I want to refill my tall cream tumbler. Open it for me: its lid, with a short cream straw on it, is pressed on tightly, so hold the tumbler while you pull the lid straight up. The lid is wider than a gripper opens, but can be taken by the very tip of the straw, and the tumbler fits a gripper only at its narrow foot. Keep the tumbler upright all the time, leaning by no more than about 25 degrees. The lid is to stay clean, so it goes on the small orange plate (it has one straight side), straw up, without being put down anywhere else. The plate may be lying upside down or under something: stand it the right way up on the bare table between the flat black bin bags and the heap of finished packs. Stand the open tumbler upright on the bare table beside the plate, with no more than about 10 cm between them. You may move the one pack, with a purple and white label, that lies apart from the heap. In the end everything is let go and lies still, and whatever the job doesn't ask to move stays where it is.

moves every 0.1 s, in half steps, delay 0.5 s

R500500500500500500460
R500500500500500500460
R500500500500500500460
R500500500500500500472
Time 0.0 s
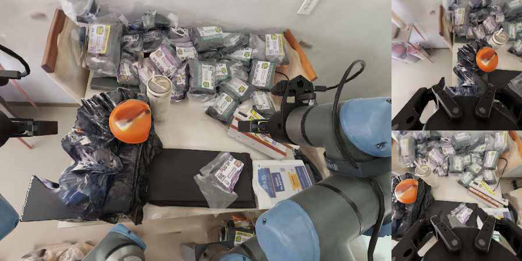C559 R563611318493587548599502511088 L427609303492587549599503510088

R500500500500500500488
R500500500500500500495
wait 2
R497504500498498501500
R489518498494496502500
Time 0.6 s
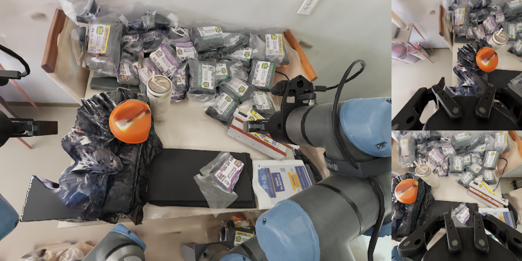C559 R563611318493587548599502511042 L427609303492587549599503510088

R476538497486490505500
R463560496479486508500
R453576492470480513500
R445588487467478519500
R439592482464476525500
R435594480463474531500
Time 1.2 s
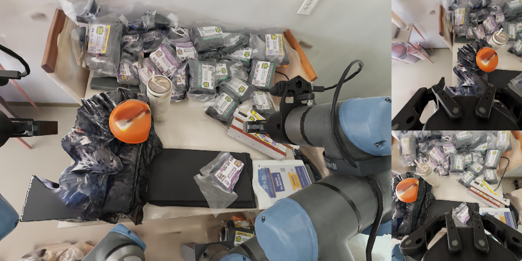C559 R561613317491589545599503513042 L427609303492587549599503510088

R431588478462476536500
R432580479464478542500
R435568480464482547500
R439556486468486552500
R444542493473490556500
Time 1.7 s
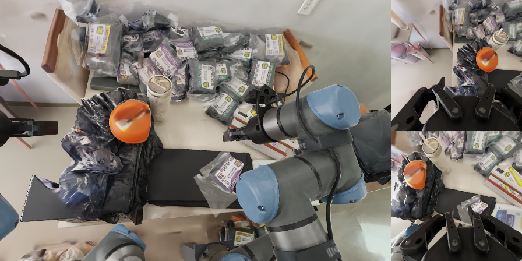C559 R547634314467593515592528528042 L427609303492587549599503510088

R452530502477496558500
R464520511481502557500
R473512521485508555500
R482506527487510551500
R491500533491512546500
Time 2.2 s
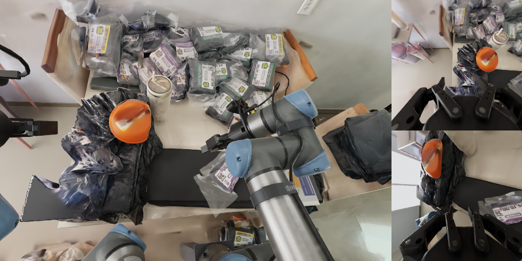C559 R533648311433573487569567527042 L427609303492587549599503510088

R500498532493514539500
R505498528497514531500
R506500523499512523500
R504500517500508514500
R503502508500504507500
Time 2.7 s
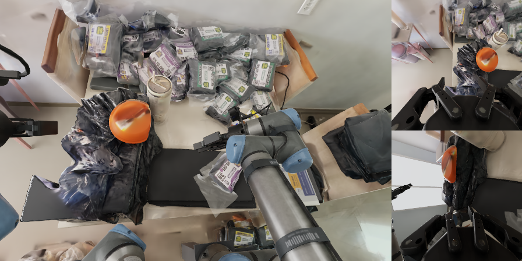C559 R528649315411542485540590516042 L427609303492587549599503510088

hold
hold
hold
hold
R496498501500500503500
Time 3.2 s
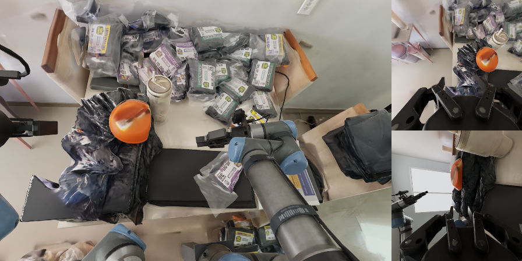C559 R529649320404526492525596512042 L427609303492587549599503510088

R481494497498498511500
R459486494498496521500
R439482494497496531500
R428478499499498537500
R421480506498504543500
R421486516497510541500
R422498525493518539500
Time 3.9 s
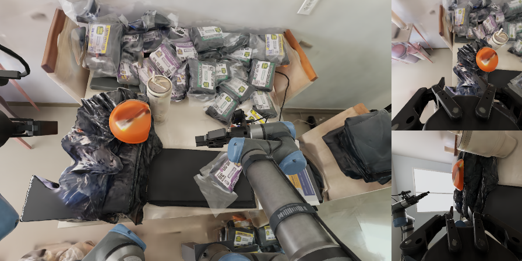C559 R526648319402520491519597512042 L427609303492587549599503510088

R429512538493526532500
R435528543494532526500
R444544546494534516500
R453558545495534506500
R463564541494532499500
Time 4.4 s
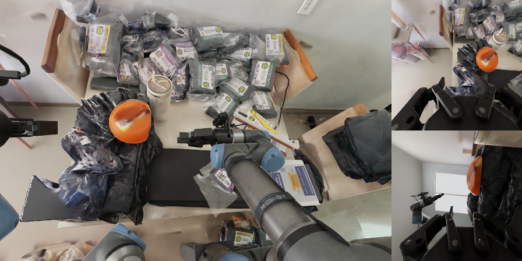C559 R509644321401489496489599510042 L427609303492587549599503510088

R471562532494528495500
R479552522495522493500
R488536514498514494500
R496518505500506497500
R500506500
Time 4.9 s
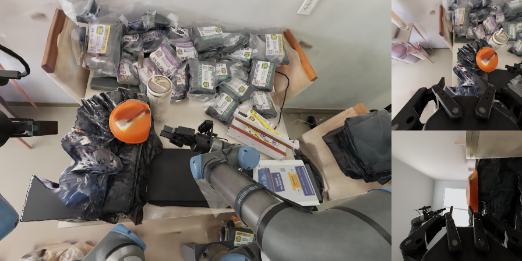C559 R497654332405478522480597510042 L427609303492587549599503510088

hold
hold
hold
R475496506
R429490513
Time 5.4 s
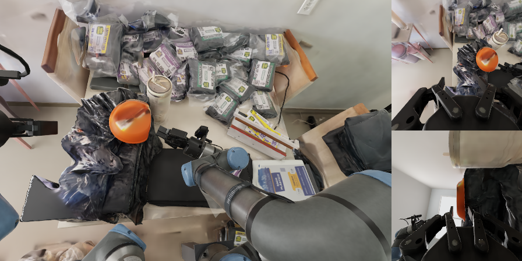C559 R494661335407481532484598510042 L427609303492587549599503510088

R408488515
R440492508
R482498503
hold
hold
hold
